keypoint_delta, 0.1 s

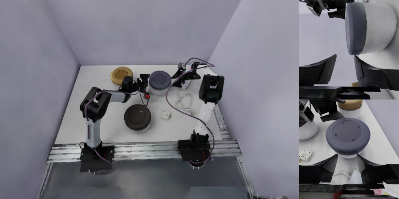R 185 752 609, -96 28 8, 9 1 100, 69. L -2 720 600, 86 16 48, -14 99 -7, 64. Camera 857, 1 86 51, 100 -2 0

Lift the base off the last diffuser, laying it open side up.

R500502501500499494500501503 L498501500499505500501497501
